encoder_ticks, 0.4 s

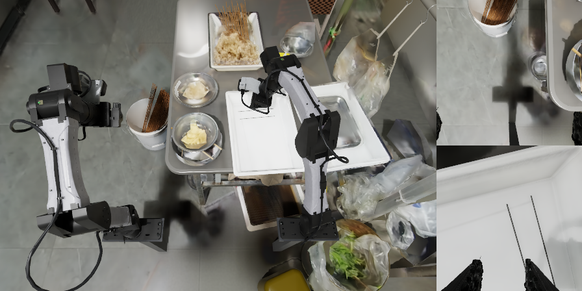R joints 16 127 125 -75 -16 -62, 447 -132 142, 12 32 -94, 98 -20 6, 32. L joints 11 76 99 -85 7 10, 273 348 307, 47 -2 -88, -1 -100 2, 94. Camera -164 10 952, 47 0 -88, 0 -100 0
2228,3496,3469,1196,1869,1343,32,2178,2918,3177,1084,2124,2158,94

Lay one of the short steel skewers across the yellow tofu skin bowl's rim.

2196,3547,3447,1266,1802,1168,32,2178,2918,3177,1084,2124,2158,94
